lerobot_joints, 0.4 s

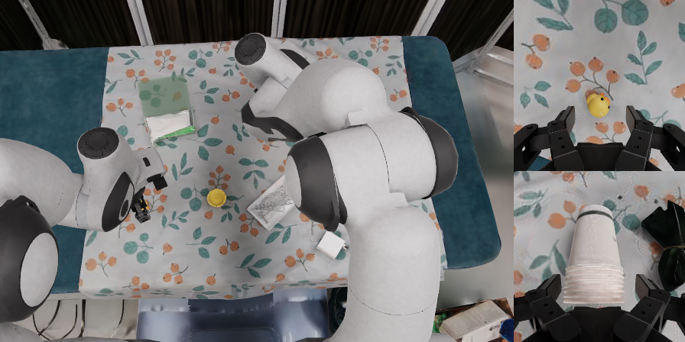R joints 9 38 3 -105 -43 146 52, 669 -153 58, 24 -31 -92, -77 -64 1, 85. L joints 5 6 -9 -160 5 166 9, 374 214 51, 0 1 -100, -90 -44 0, 60. Camera 30 -48 1080, 38 -2 -92, -1 -100 2
{"right_j1.pos": 8.6, "right_j2.pos": 37.7, "right_j3.pos": 3.4, "right_j4.pos": -104.7, "right_j5.pos": -43.0, "right_j6.pos": 145.7, "right_j7.pos": 51.8, "right_grip.pos": 100, "left_j1.pos": 4.6, "left_j2.pos": 5.7, "left_j3.pos": -9.4, "left_j4.pos": -160.0, "left_j5.pos": 5.4, "left_j6.pos": 165.6, "left_j7.pos": 9.0, "left_grip.pos": 71}

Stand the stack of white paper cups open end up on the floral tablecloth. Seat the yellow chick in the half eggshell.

{"right_j1.pos": 8.2, "right_j2.pos": 41.0, "right_j3.pos": 2.7, "right_j4.pos": -102.2, "right_j5.pos": -43.2, "right_j6.pos": 147.1, "right_j7.pos": 51.7, "right_grip.pos": 100, "left_j1.pos": 4.2, "left_j2.pos": 10.5, "left_j3.pos": -8.0, "left_j4.pos": -158.3, "left_j5.pos": 7.9, "left_j6.pos": 168.3, "left_j7.pos": 7.2, "left_grip.pos": 71}
